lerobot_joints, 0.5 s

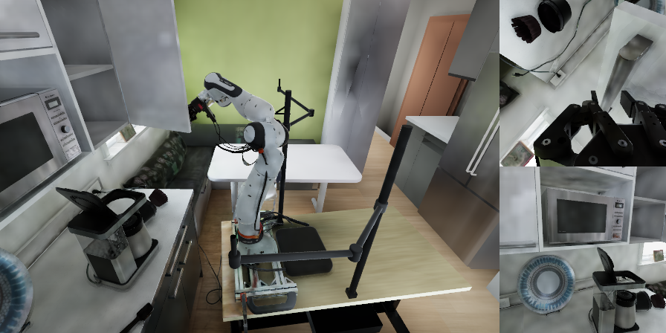R joints -10 -23 -50 -104 39 102 -22, 348 -394 538, 80 26 -54, 29 62 73, 39. Camera 79 891 976, -8 -86 -50, -100 9 0
{"j1.pos": -10.1, "j2.pos": -23.5, "j3.pos": -49.8, "j4.pos": -104.0, "j5.pos": 39.5, "j6.pos": 101.6, "j7.pos": -21.8, "grip.pos": 45}

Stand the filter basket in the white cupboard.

{"j1.pos": -11.5, "j2.pos": -24.2, "j3.pos": -52.8, "j4.pos": -103.8, "j5.pos": 38.5, "j6.pos": 98.6, "j7.pos": -21.7, "grip.pos": 45}
